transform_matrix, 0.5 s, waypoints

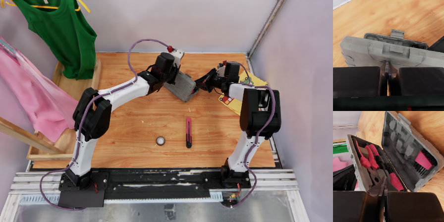R 455 -191 100, 60 67 -44, -18 -42 -89, 0. L 474 -88 136, 74 -47 -49, -54 -84 0, 0. Camera -101 -30 844, 47 -2 -88, -1 -100 2
right matrix: 0.780 -0.182 0.598 0.455 -0.612 -0.422 0.669 -0.191 0.131 -0.888 -0.441 0.100; gripper: 0.000
left matrix: 0.414 -0.536 0.735 0.474 -0.265 -0.844 -0.466 -0.088 0.871 -0.002 -0.492 0.136; gripper: 0.000

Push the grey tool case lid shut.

right matrix: 0.783 -0.205 0.587 0.447 -0.609 -0.444 0.657 -0.193 0.126 -0.872 -0.473 0.092
left matrix: 0.416 -0.537 0.734 0.474 -0.267 -0.844 -0.466 -0.088 0.869 -0.002 -0.494 0.136
